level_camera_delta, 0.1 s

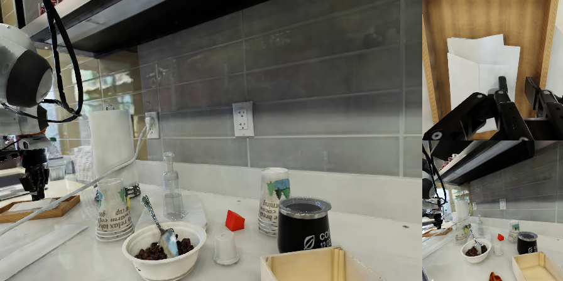R -619 232 844, 0 100 0, -13 0 99, 28. Camera 276, -1 9 100, 100 7 0

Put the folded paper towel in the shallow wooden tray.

R500490499500500500499
